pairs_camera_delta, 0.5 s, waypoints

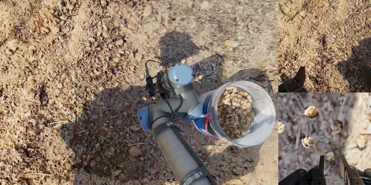R 102 -21 876, -14 14 98, -22 -97 10, 27. L -382 137 342, -12 -34 93, 99 -1 12, 88. Camera 868, 14 -13 -98

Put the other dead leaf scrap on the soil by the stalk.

R: position x=+70 y=+3 z=-142 rotation rx=-0.8 ry=-3.3 rz=+1.8 grip=-2 | L: grip=+1
